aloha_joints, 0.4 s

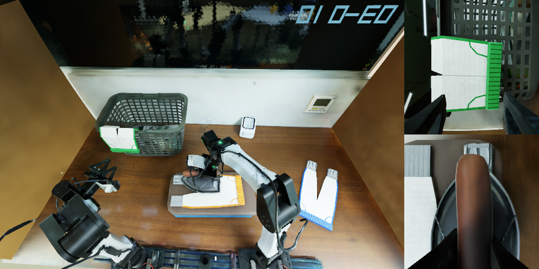R joints 29 103 86 -60 -22 -56, 305 2 148, -1 44 -90, 100 -1 -2, 29. L joints 52 92 32 51 76 98, 323 401 200, 92 -40 -3, -4 -1 -100, 58. Camera -63 -19 862, 65 2 -76, 1 -100 -2
[0.914, 1.601, 0.557, 0.884, 1.327, 1.715, 0.55, 0.514, 1.806, 1.506, -1.046, -0.391, -0.983, 0.27]

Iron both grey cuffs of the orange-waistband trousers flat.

[0.914, 1.601, 0.557, 0.884, 1.327, 1.715, 0.55, 0.626, 1.937, 1.649, -1.044, -0.335, -0.869, 0.00]
